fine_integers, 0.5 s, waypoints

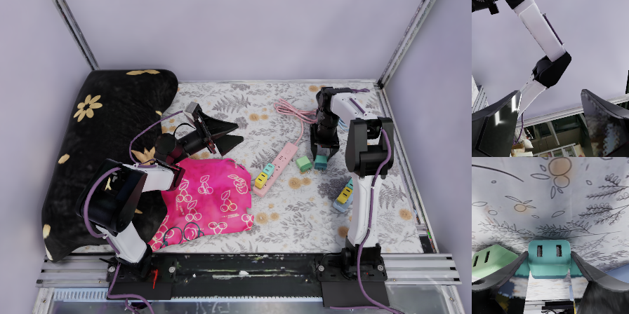R 381 -272 22, -11 0 -99, -10 -99 1, 41. L 312 27 275, 41 -88 24, -8 22 97, 68. Camera -178 19 964, 51 1 -86, 0 -100 -1
38104,-27248,2192,31248,-1599,-1725,4097,31228,2654,27478,13060,3036,3494,6800

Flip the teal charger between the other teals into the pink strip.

37717,-26383,5156,31440,-2860,-1814,2704,32920,-6424,19571,15133,4040,12013,6974
